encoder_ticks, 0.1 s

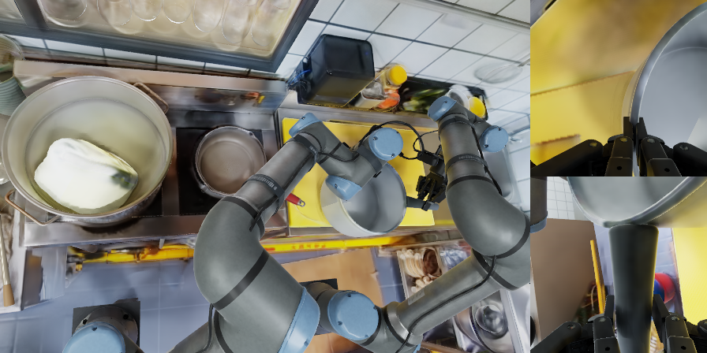R joints -121 -124 -78 -123 83 -102, 294 -675 155, -76 31 -57, 56 -12 -82, 34. L joints -137 -129 -70 -53 85 3, 434 -401 166, 15 -28 -95, -79 -61 6, 4. Camera 147 190 1036, 26 -32 -91, -9 -95 31
672,635,1157,650,2997,891,34,484,582,1252,1445,3021,2078,4

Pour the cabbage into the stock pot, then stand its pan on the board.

675,630,1161,644,2997,896,0,486,580,1250,1449,3015,2079,0
